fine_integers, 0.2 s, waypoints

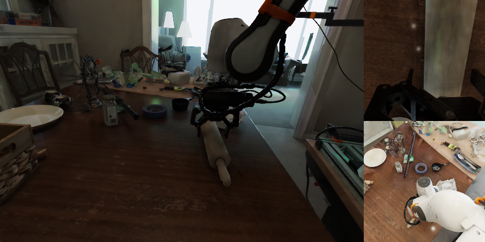R 477 -56 19, 0 -1 -100, 97 25 -1, 89. Camera 459 529 326, 19 -89 -41, -97 -23 6
47698,-5561,1940,19254,24817,-109,8857

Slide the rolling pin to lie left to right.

47680,-5547,1938,19261,24827,-115,4866
